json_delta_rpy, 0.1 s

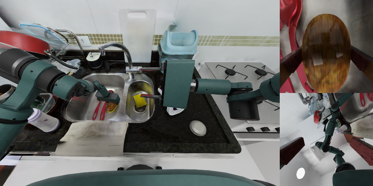R 446 -22 274, 21 97 -12, -50 0 -86, 85. L 637 210 -142, 19 -5 -98, -22 -98 1, 71. Base. Head 0 52. Camera 212 -1 512, 62 -1 -78, -2 -100 0

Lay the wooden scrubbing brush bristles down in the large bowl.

{"right": {"grip": 1.00}, "left": {"position": {"x": 0.2, "y": 0.6, "z": 0.0}, "grip": 0.34}}
